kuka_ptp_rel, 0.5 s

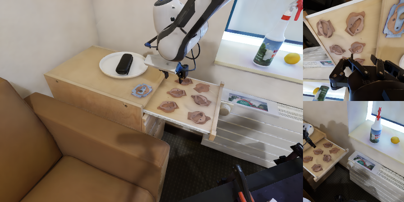R joints 24 44 -7 -101 -20 145 84, 635 153 43, 11 -26 -96, 77 63 -8, 72. Camera 45 432 492, 70 -21 -68, -24 -97 5

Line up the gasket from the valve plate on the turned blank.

PTP_REL {A1 -6.26, A2 5.86, A3 14.02, A4 11.39, A5 8.31, A6 -5.20, A7 -17.73}
GRIP(72.5)
